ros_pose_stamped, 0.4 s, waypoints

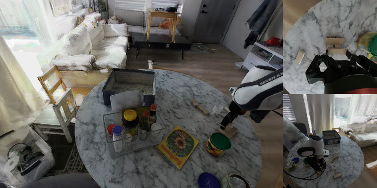R 432 -256 41, -2 2 -100, 2 100 2, 75. Camera 361 420 600, 59 -51 -63, -61 -79 7
pose: {position: {x: 0.4315, y: -0.2555, z: 0.0414}, orientation: {x: -0.011, y: -1.000, z: -0.009, w: 0.010}}
gripper: {position: 0.0746}

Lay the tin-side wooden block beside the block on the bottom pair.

pose: {position: {x: 0.4280, y: -0.2620, z: 0.0322}, orientation: {x: -0.006, y: -1.000, z: 0.001, w: 0.001}}
gripper: {position: 0.0342}
